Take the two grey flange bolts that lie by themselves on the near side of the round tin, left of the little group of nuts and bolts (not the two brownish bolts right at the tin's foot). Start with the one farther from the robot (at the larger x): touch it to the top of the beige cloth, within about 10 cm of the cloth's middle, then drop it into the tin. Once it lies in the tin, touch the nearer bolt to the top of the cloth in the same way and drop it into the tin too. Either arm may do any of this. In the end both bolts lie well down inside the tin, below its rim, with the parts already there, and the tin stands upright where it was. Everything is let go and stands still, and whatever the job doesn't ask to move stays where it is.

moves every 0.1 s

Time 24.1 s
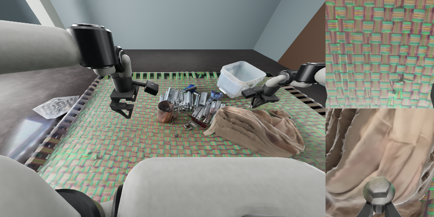C546 R628603352500600501497499600010e614519268 L469576322499600498500498400089e419505255

R551510491499515500490
R539514491498515501490
R519517494499509501490
R507519497499503501490
R498513500
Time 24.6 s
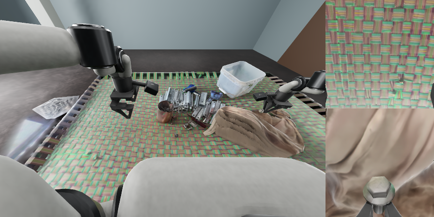C546 R643610348500600499514501599010e615523270 L469576322499600498500498400089e419505255

R498506501
hold
hold
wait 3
R505506504
R510514508
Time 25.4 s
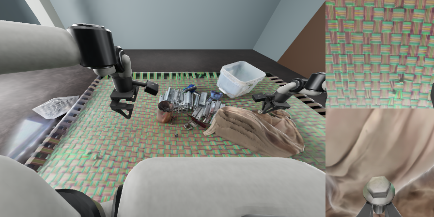C546 R645611350499600500514500599010e614526272 L469576322499600498500498400089e419505255

R508518506
R501524499
R498518499
R498514499
R500508500
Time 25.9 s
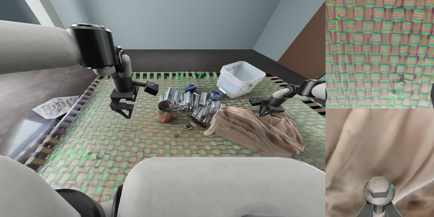C546 R646620351499600499514501599010e614531276 L469576322499600498500498400089e419505255

R500507500
R499504499
R499503499
R499502498
R499502498
R499501498
R499502498
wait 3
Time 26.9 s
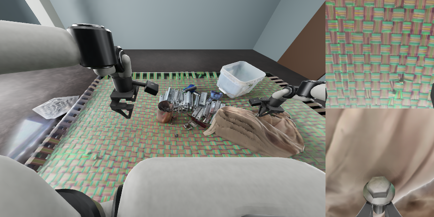C546 R646621351499600500514501599010e614531276 L469576322499600498500498400089e419505255

hold
R499482500501499500490
R499466500502498500490
R481454505503496500490
R469446507505496499490
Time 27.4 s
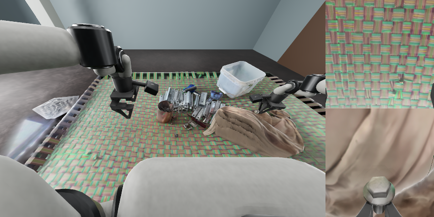C546 R640611352498600502509499600010e614526272 L469576322499600498500498400089e419505255

R449460512505496500490
R441477512504497500490
R437489512504496500490
R434495512504496500490
R435496514504496500490
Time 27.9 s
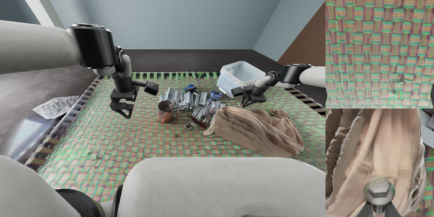C546 R611605356499600507504493600010e613519269 L469576322499600498500498400089e419505255

R429495517504495501490
R428496516504495501490
R430499513504495501490
R430500513504495501490
R429501513504496500490
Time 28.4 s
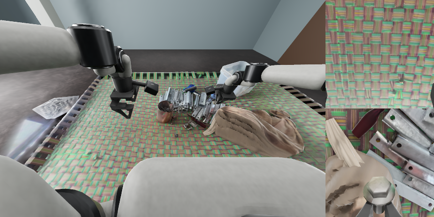C546 R577605363497599513498487599010e608522279 L469576322499600498500498400089e419505255

R428501514503495500490
R426502513503494501490
R428502514504495501490
R429502513504495500490
R428502513504495500490
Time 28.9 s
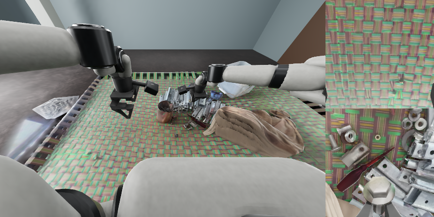C546 R543607369496598518490481598010e595529294 L469576322499600498500498400089e419505255

R429503513504495501490e463521531
R429507513503495501490e459524529
R430511513503495501490
R440524512502496501490
R449535513502497501490
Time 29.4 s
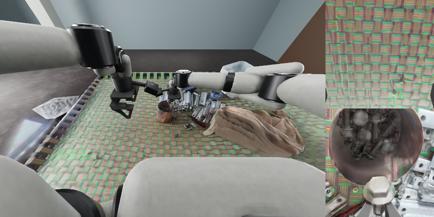C546 R512615376494597524483476596010e576540307 L469576322499600498500498400089e419505255

R470538512
R483535509
R492525508
R496519507
R496507504
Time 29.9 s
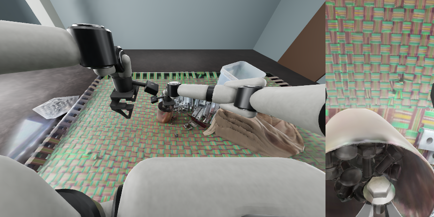C546 R507630380494597524483476596010e566551309 L469576322499600498500498400089e419505255

R496500502
R498496502
R498495503
R498495503
R498496502
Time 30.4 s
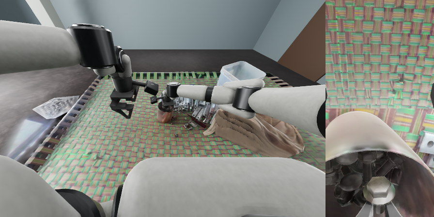C546 R506631380494597523483476596010e566551309 L469576322499600498500498400089e419505255

R499497501
R500498501
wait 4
R500499500500500500520
R500498500500500500520
R500499500500500500517
hold
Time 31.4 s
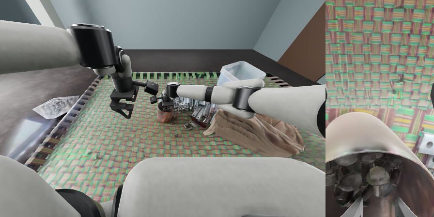C546 R506631380493597524483476595028e566551309 L469576322499600498500498400089e419505255

hold
hold
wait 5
R501486496499491498505
R502474492498483497505
R510464484498474495500
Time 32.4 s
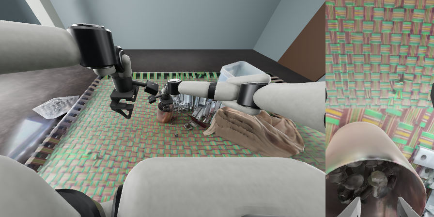C546 R503624377489597521466476591032e569546308 L469576322499600498500498400089e419505255

R521468477497470493500
R530481461496468492500
R533488453497469493500
R534500451497468493500
R533508456497467493500
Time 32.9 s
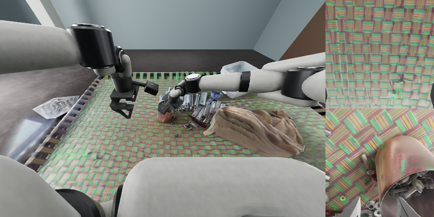C546 R513618356490599510418486555032e585533302 L469576322499600498500498400089e419505255

R528521463497467493500
R522529469497467493500
R515538477497469494500
R511544484497471494500
R503543486496476496500
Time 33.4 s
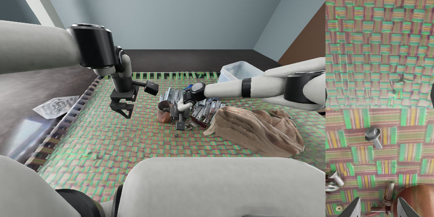C546 R523634345498600503400498504032e585535301 L469576322499600498500498400089e419505255

R499536489496481497500
R499526494498486498500
R499520496499489498500
R498511496499494499500
R499505496
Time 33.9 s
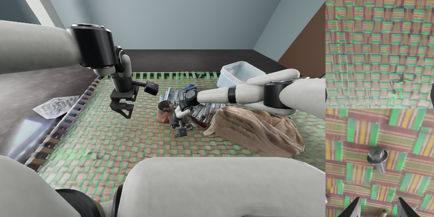C546 R522644343500600501401500484032e579542305 L469576322499600498500498400089e419505255

R500501498
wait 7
R501506499500491500500
R500514498500482500500
R499521497499485500500
R497524496499491501500
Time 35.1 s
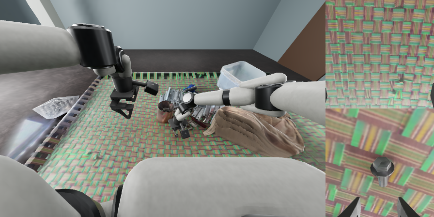C546 R523650343500600501406501466032e576546306 L469576322499600498500498400089e419505255

R497522497500496501500
R499518497
R498513499
R499510501
R498505501
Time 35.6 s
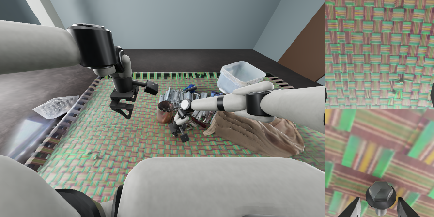C546 R523659341500600500407500463032e573551306 L469576322499600498500498400089e419505255

R498500501
R498498502
R498498503
R498498502
R499498502
R500498502
R500498501
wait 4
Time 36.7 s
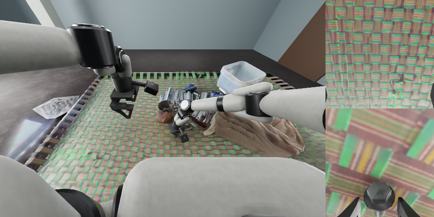C546 R523659342500600500407500464032e573552306 L469576322499600498500498400089e419505255

R501499500500500500467
R500499500500500500467
R500499500500500500481
R500499500500500500490
R500499500500500500490
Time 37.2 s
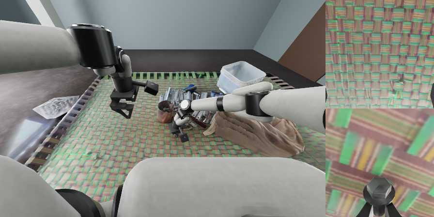C546 R523659342500600501407500464010e574550306 L469576322499600498500498400089e419505255

R500499500500500500490
R500483500500507500490
R501466500499513500490
R511447503500521499490
R525438510502528498490
R541439509502530498490
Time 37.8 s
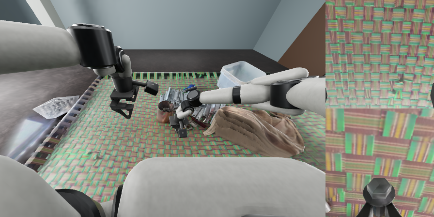C546 R524639340498600498400498495010e584539302 L469576322499600498500498400089e419505255

R551445508501529498490
R563455508500528498490
R566461508501526498490
R568466507501526498490
R567467506500526498490
